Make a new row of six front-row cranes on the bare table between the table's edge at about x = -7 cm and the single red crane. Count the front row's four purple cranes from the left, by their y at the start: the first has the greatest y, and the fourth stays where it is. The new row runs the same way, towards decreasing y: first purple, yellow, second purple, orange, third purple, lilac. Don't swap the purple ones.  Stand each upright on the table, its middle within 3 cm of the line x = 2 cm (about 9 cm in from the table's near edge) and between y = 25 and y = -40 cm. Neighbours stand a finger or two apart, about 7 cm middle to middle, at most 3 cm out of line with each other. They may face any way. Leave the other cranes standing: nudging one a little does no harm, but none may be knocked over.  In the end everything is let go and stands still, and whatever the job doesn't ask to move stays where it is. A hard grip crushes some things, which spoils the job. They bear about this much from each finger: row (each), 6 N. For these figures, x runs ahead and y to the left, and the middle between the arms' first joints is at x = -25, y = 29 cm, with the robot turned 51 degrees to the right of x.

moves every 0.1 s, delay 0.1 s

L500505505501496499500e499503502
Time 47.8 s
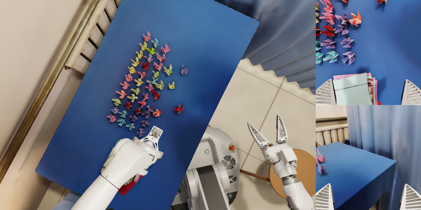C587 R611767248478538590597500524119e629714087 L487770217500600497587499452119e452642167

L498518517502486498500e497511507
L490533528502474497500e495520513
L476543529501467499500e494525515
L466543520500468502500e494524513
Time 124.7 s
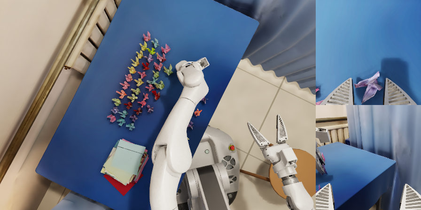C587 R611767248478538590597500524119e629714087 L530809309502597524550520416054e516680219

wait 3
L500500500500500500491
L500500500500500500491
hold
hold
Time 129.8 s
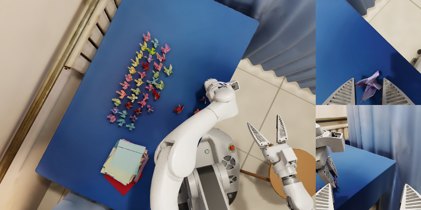C587 R611767248478538590597500524119e629714087 L563806286507597522532519407046e516670218

L500502503
L500502503
L500503503
L499502503
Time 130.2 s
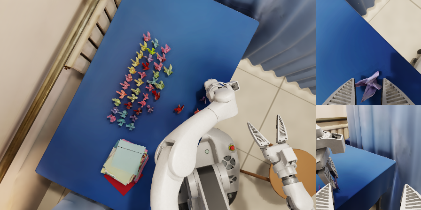C587 R611767248478538590597500524119e629714087 L563807286507597522532519407046e517671218

L499502503
L499502503
L500502503
L500502503
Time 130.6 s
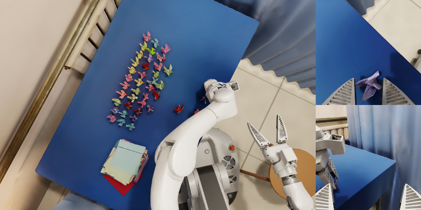C587 R611767248478538590597500524119e629714087 L563808286507597522532519407046e517672218

L500501503
L499500503
L499500504
L499500504
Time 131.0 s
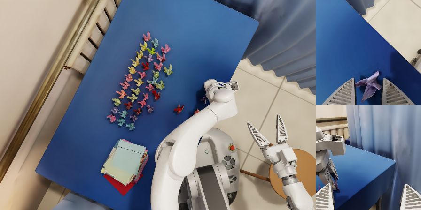C587 R611767248478538590597500524119e629714087 L563809286507597522532519407046e517672218

hold
hold
hold
L500493498500500500524
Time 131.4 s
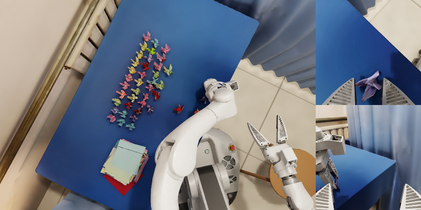C587 R611767248478538590597500524119e629714087 L563809287507597523532520407046e517672218

L499485496500500500524
L497472494500500500513
L495464492
L491454490
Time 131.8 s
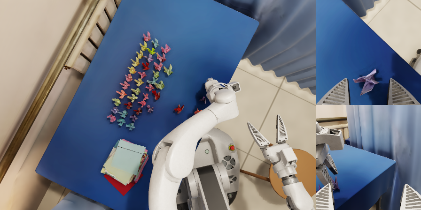C587 R611767248478538590597500524119e629714087 L563802285508597523531519407069e514666217

L487449487
L480449484499500501500
L474452481498501501500
L471454479498501500500
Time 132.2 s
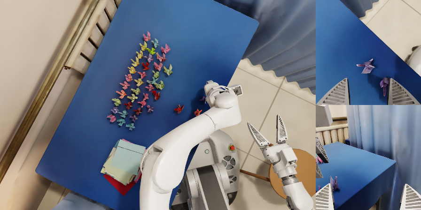C587 R611767248478538590597500524119e629714087 L557784278507597521530518406069e505652212

L470454478499501500500
L469455477499501500500
L469455477498501500500
L468455478
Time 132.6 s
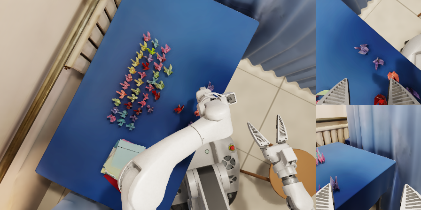C587 R611767248478538590597500524119e629714087 L546767268508598518527515405069e493639203

L468455479499501501500
L468456479e480469461
L469456480500501500500e482471459
L484471490
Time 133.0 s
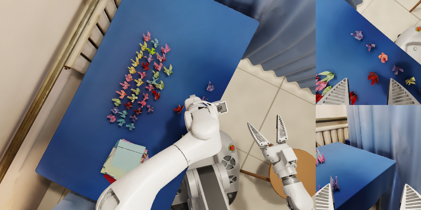C587 R611767248478538590597500524119e629714087 L534751258507599515525513404069e484628191

L496487500
L500498500
hold
hold
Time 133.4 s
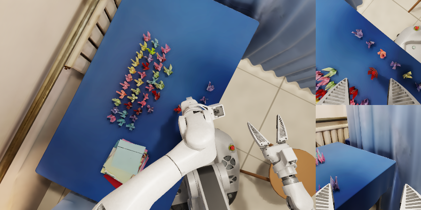C587 R611767248478538590597500524119e629714087 L531746257508598516525513404069e481624185

hold
hold
hold
hold
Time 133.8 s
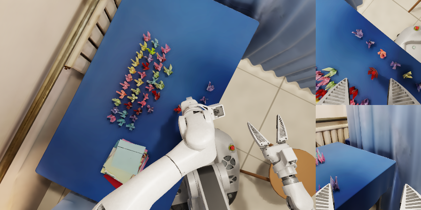C587 R611767248478538590597500524119e629714087 L531745257508598516525513404069e481624185

hold
hold
hold
hold
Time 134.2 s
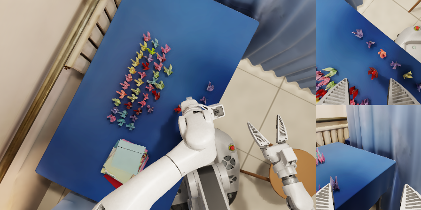C587 R611767248478538590597500524119e629714087 L531745257508598516525514404069e481624185

hold
hold
hold
hold
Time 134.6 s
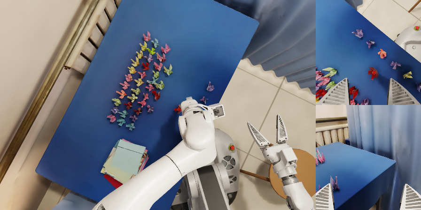C587 R611767248478538590597500524119e629714087 L531745257508598516525514404069e481624185

done
